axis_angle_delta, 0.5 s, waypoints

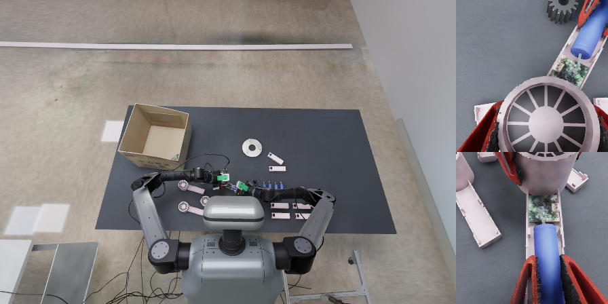R 321 -55 76, 30 65 -70, 91 -42 0, 19. L 364 36 86, 6 -56 -83, -100 -8 -1, 58. Camera 73 28 1246, 39 -2 -92, -1 -100 2

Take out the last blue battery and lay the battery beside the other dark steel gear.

right position: -0.6 -1.1 3.7; rotation: 0.13 0.90 0.42 0.2; gripper: 0.0
left position: -0.1 -0.1 0.1; rotation: -0.76 0.65 -0.10 0.4; gripper: 1.7
